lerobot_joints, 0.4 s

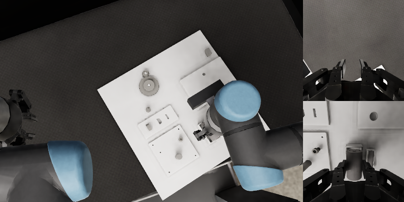R joints -184 -93 138 -130 -92 -16, 339 -144 65, -9 -2 -100, 22 -97 0, 31. L joints -193 -93 111 -108 -90 -81, 469 280 224, 0 0 -100, 93 -37 0, 28. Camera 317 44 833, 19 -7 -98, -32 -95 0
{"right_j1.pos": -183.6, "right_j2.pos": -93.5, "right_j3.pos": 138.0, "right_j4.pos": -129.5, "right_j5.pos": -91.8, "right_j6.pos": -16.2, "right_grip.pos": 36, "left_j1.pos": -192.7, "left_j2.pos": -92.7, "left_j3.pos": 111.1, "left_j4.pos": -108.2, "left_j5.pos": -90.3, "left_j6.pos": -80.8, "left_grip.pos": 33}

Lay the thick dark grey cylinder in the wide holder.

{"right_j1.pos": -183.5, "right_j2.pos": -91.9, "right_j3.pos": 138.5, "right_j4.pos": -131.4, "right_j5.pos": -91.8, "right_j6.pos": -16.0, "right_grip.pos": 0, "left_j1.pos": -192.7, "left_j2.pos": -92.7, "left_j3.pos": 111.1, "left_j4.pos": -108.2, "left_j5.pos": -90.3, "left_j6.pos": -80.8, "left_grip.pos": 33}
